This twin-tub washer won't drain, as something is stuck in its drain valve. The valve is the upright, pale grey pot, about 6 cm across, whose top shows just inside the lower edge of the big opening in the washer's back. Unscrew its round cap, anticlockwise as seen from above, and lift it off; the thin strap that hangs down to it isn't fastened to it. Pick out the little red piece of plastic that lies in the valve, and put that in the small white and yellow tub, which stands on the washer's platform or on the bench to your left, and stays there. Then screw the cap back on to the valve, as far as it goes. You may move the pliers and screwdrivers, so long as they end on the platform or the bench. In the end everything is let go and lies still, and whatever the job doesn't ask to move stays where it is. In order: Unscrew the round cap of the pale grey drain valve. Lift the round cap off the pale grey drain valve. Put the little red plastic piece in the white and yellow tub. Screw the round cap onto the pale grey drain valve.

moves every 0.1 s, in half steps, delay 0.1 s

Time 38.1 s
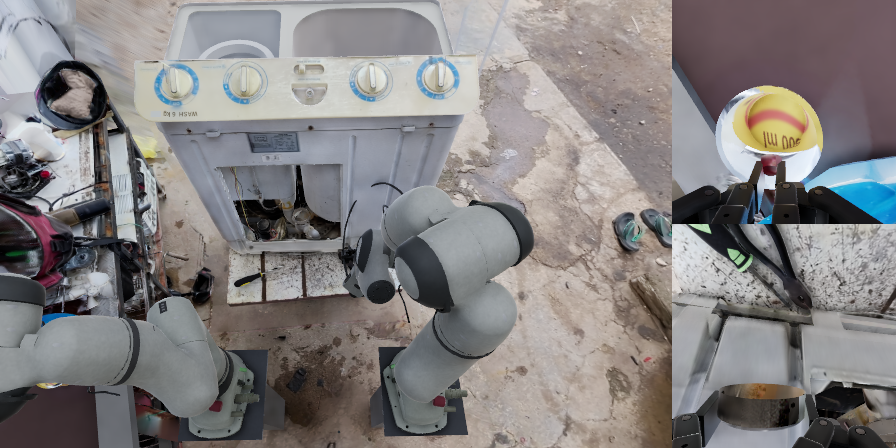C561 R522786391492573568401501487065e550634314 L291791305503600507402502518013e374645283

L506504499
L503504500
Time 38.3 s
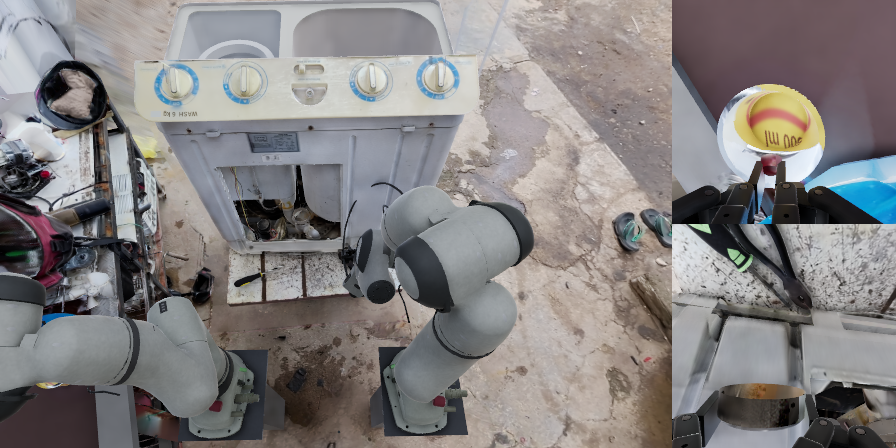C561 R522786391492573568401501487065e550634314 L292791305503600507402502518013e374645283

hold
hold
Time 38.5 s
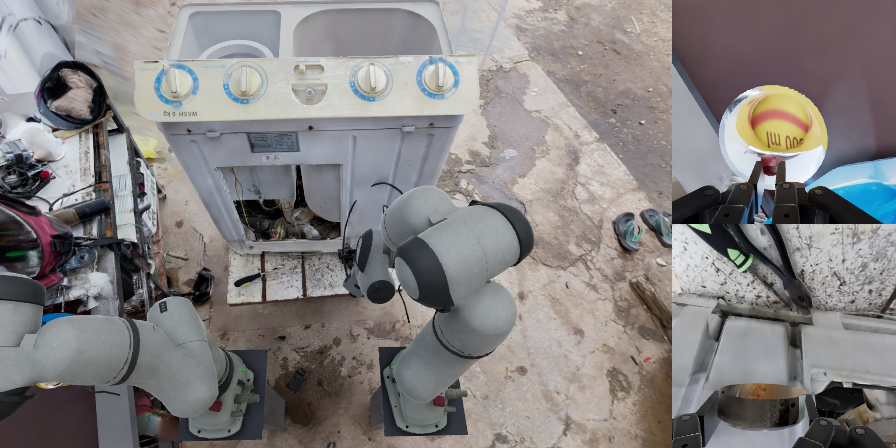C561 R522786391492573568401501487065e550634314 L292791305504600507402502518013e374645283

hold
hold
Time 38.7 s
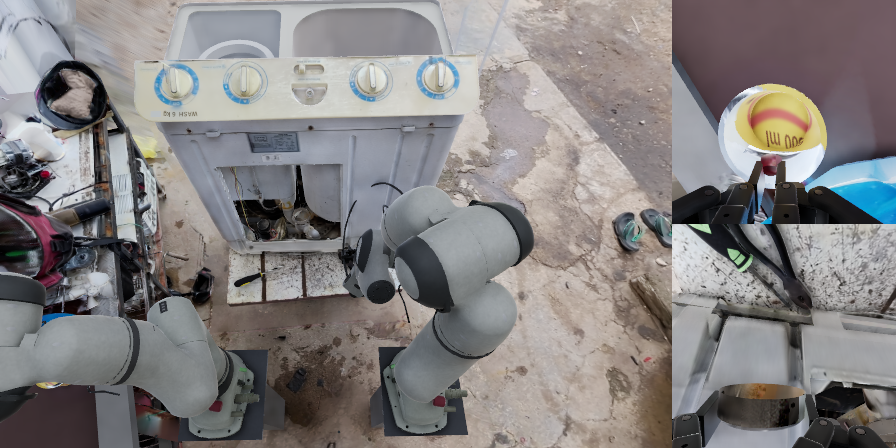C561 R522786391492573568401501487065e550634314 L292791305503600507402502518013e374645283

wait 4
L500518493
L501534486
L501560486
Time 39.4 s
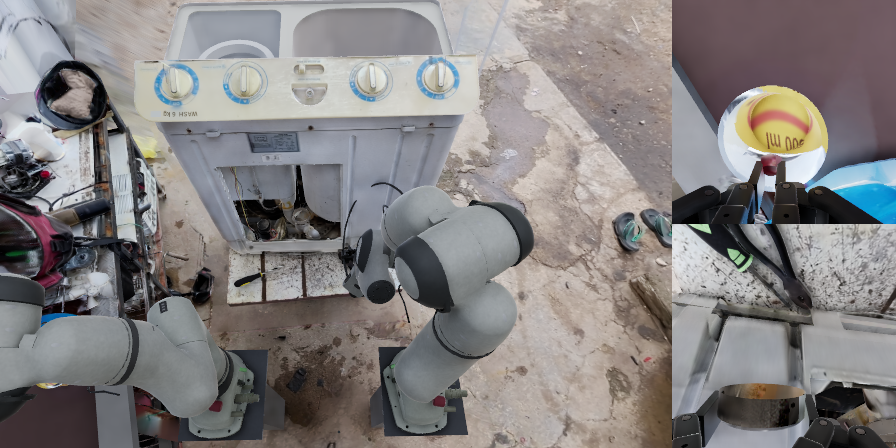C561 R522786391492573568401501487065e550634314 L292792304504600507402502518013e373646282

L500568490
L500568497
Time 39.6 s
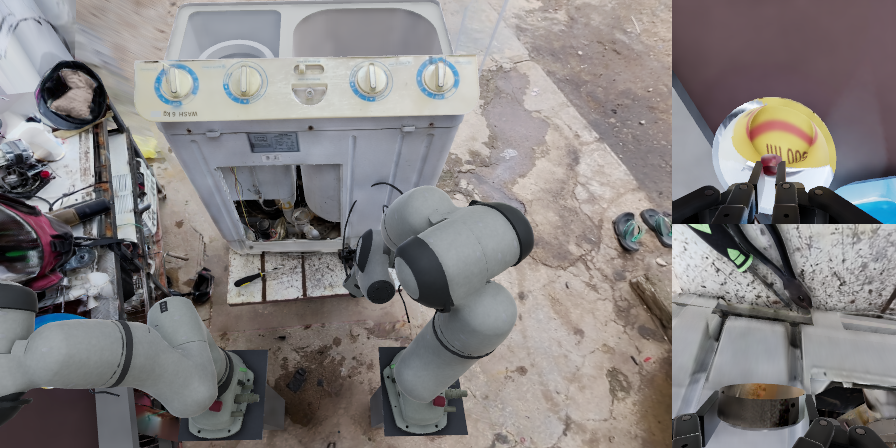C561 R522786391492573568401501487065e550634314 L293800302504600507402502518013e369650280

L500562497
L497544498
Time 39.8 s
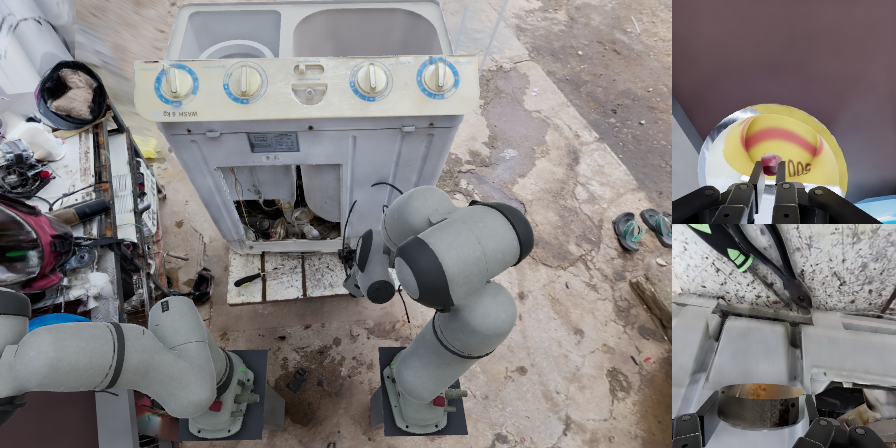C561 R522786391492573568401501487065e550634314 L293807302504600507402502518013e364653279

L497530500
L497514500499498502514e490506513
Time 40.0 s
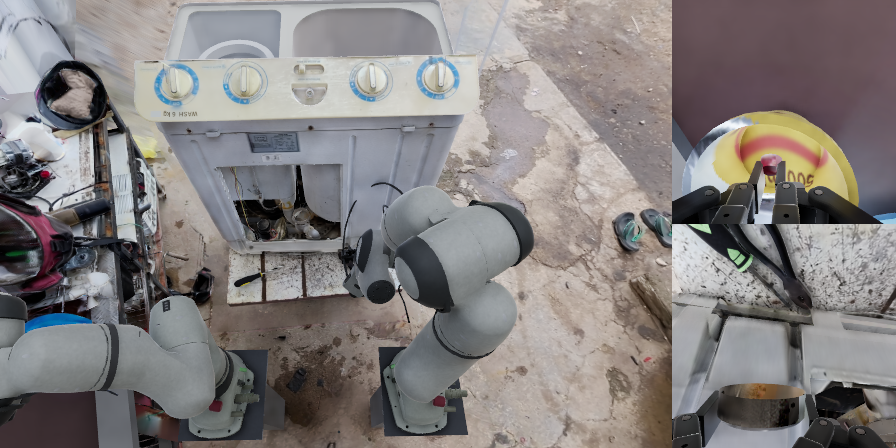C561 R522786391492573568401501487065e550634314 L293812302504600507402502518013e362656279

L500508500499498502509e495502514
L502502501500500500509
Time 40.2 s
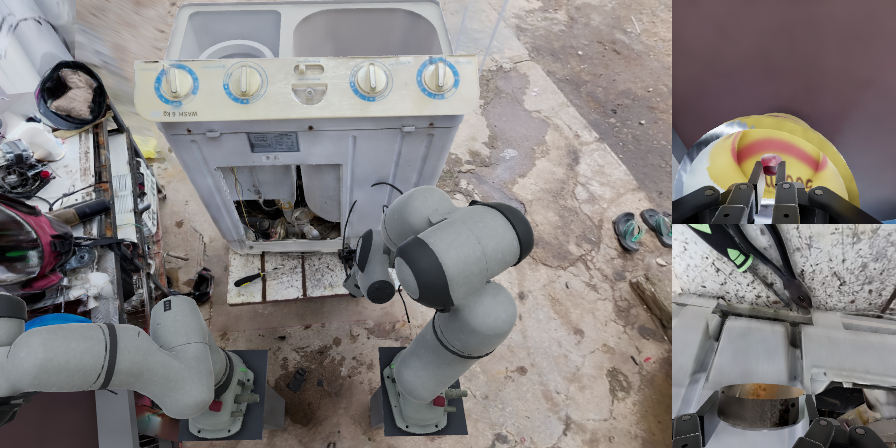C561 R522786391492573568401501487065e550634314 L293813302503600506402502518017e361657280

hold
L501498496
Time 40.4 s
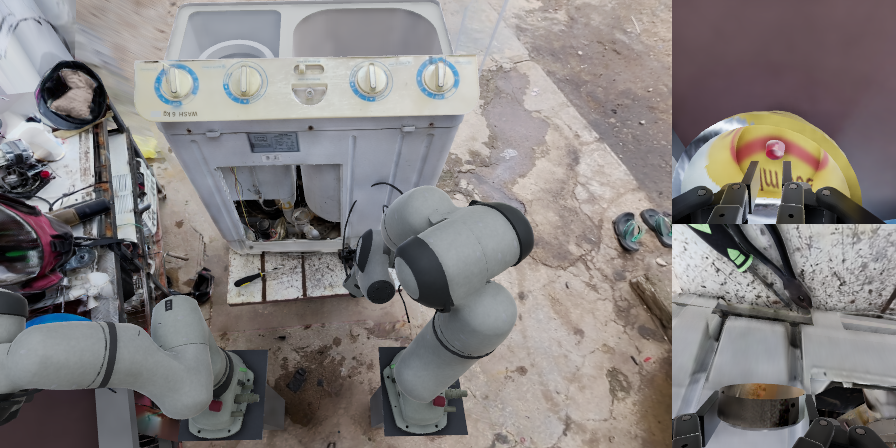C561 R522786391492573568401501487065e550634314 L293813303503600506402502518022e360657281

hold
hold
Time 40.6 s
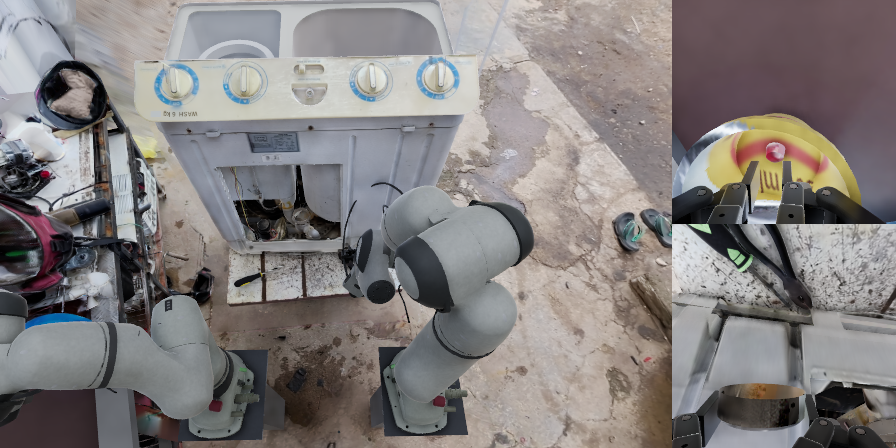C561 R522786391492573568401501487065e550634314 L293813302503600506402502518022e361657281

hold
hold
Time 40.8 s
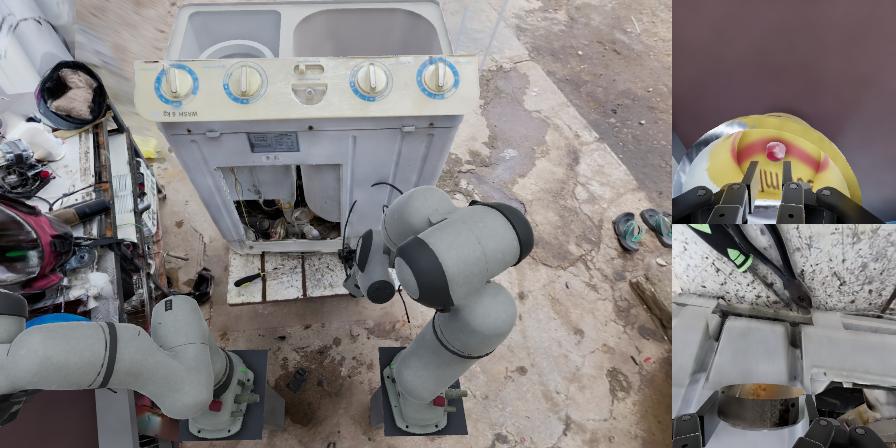C561 R522786391492573568401501487065e550634314 L293813302503600507402502518022e361657281

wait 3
R480498497502498501490 L498488499
R460496497505494504490 L498474499
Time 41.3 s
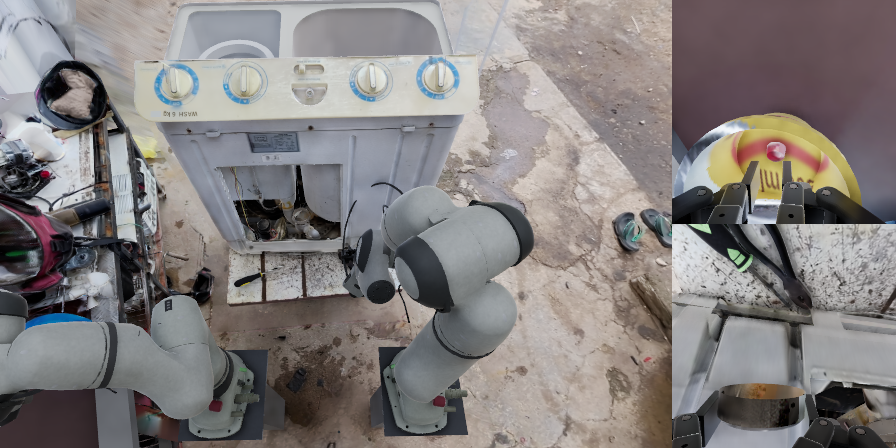C561 R521786391491573568401500487065e550634314 L293813302503600507402502518022e361657281

R431494499509492504490 L498448496
R420494500512492504490 L501434496
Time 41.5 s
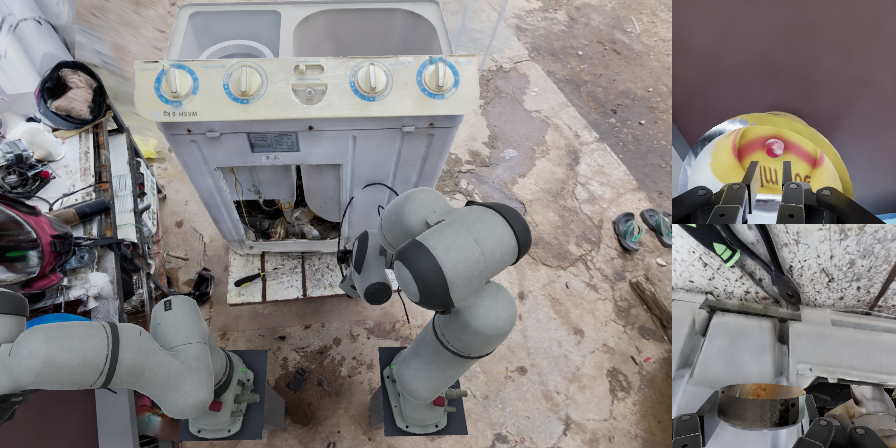C561 R516785391488571569401499484065e548634314 L292809302503600507402502518022e363655281

R402492507516490505490 L501422496
R392488514520488507490 L501418496
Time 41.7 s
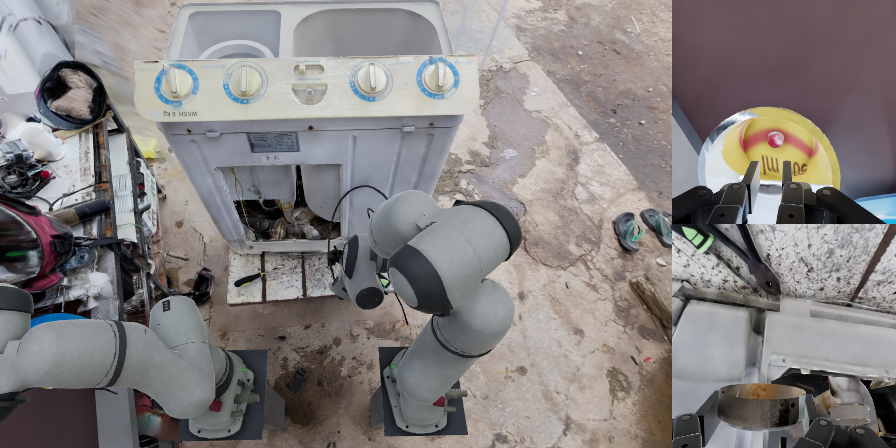C561 R510784391486568571402499482065e547634314 L292804302503600506402502518022e366652281

R406488525520490507490 L501428496500500500540
R422490532519494504490 L501438496500500500540
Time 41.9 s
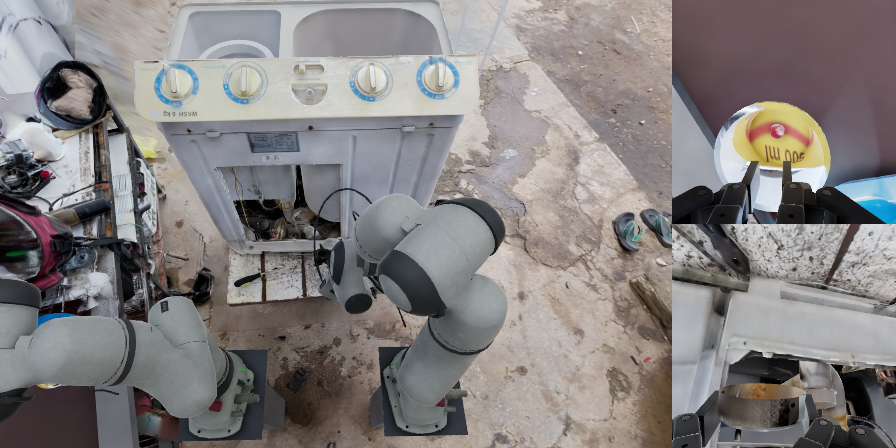C561 R496782393479561576403497475065e541635315 L292793301503600506402502518023e373646282

R441492539520496503490 L501458498500500500540
R444496535522498504490 L501464498500500500540e526482519
